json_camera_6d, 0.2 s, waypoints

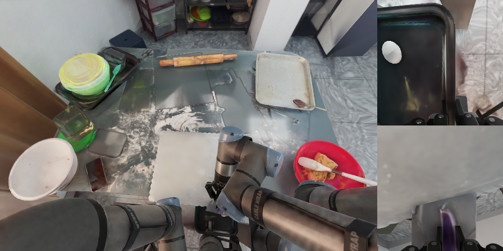R 125 313 645, -4 93 37, 92 18 -36, 19. L 81 449 684, 6 31 95, -8 95 -30, 12. Camera 773, -5 -47 -88
{"right": {"position": [0.125, 0.313, 0.645], "rotation": [0.401, -0.323, 0.857, 0.915, 0.183, -0.359], "gripper": 0.019}, "left": {"position": [0.081, 0.449, 0.684], "rotation": [0.994, 0.061, -0.086, -0.084, 0.949, -0.304], "gripper": 0.012}}

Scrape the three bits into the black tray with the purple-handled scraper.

{"right": {"position": [0.121, 0.325, 0.637], "rotation": [0.388, -0.329, 0.861, 0.921, 0.169, -0.351], "gripper": 0.000}, "left": {"position": [0.081, 0.449, 0.684], "rotation": [0.994, 0.062, -0.086, -0.086, 0.949, -0.305], "gripper": 0.000}}
